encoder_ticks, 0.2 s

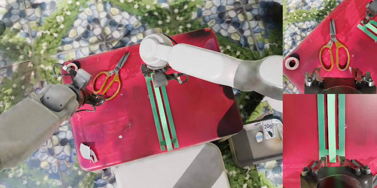R joints 5 82 -73 53 -32 34 -56, 515 -8 20, 0 -1 -100, 2 100 -1, 27. L joints -35 -48 113 -91 -91 20 2, 488 209 94, 23 -25 -94, -74 -67 0, 69. Camera 259 97 1178, 17 -4 -99, -23 -97 0
2101,2981,1221,2647,1680,2435,1409,27,1655,1507,3331,1009,1010,2273,2073,69

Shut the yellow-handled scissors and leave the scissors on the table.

2101,2981,1221,2647,1680,2435,1409,32,1655,1507,3331,1009,1010,2273,2073,70
